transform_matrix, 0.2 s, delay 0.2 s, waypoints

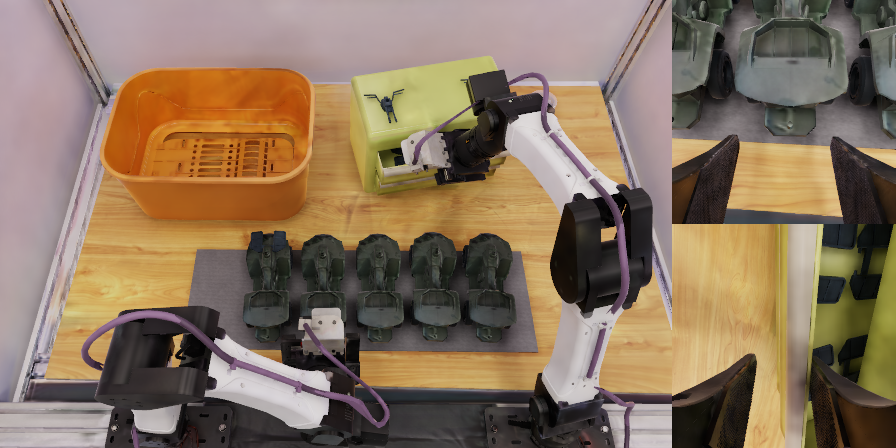R 441 -176 130, 25 42 -87, 92 19 35, 36. L 124 60 62, 91 4 -41, 4 -100 -1, 66. Camera -183 21 969, 51 2 -86, 1 -100 -1
right matrix: -0.315 0.916 0.248 0.441 0.886 0.190 0.423 -0.176 0.340 0.353 -0.871 0.130; gripper: 0.036
left matrix: 0.413 0.041 0.910 0.124 0.007 -0.999 0.041 0.060 0.911 -0.011 -0.413 0.062; gripper: 0.066

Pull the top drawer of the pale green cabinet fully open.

right matrix: -0.326 0.913 0.244 0.398 0.880 0.200 0.430 -0.184 0.344 0.355 -0.869 0.133
left matrix: 0.412 0.036 0.910 0.124 0.011 -0.999 0.035 0.059 0.911 -0.005 -0.412 0.062; gripper: 0.067
